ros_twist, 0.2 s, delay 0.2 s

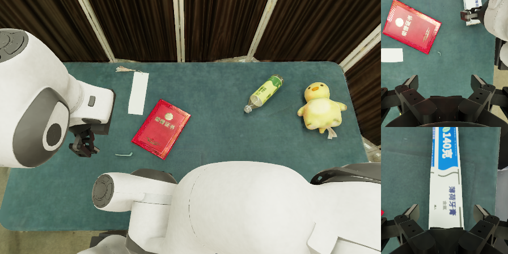R 212 87 69, 7 -33 -94, -98 -20 0, 85. L 335 260 317, 0 0 -100, -100 -2 0, 85. Camera 161 11 864, 36 2 -93, 8 -100 1

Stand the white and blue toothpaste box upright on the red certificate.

right_twist: {linear: {x: -0.004, y: -0.035, z: -0.096}, angular: {x: 0.01, y: 0.02, z: -0.01}}
right_gripper: {position: 0.085}
left_twist: {linear: {x: 0.000, y: 0.000, z: 0.000}, angular: {x: 0.00, y: 0.00, z: 0.00}}
left_gripper: {position: 0.085}
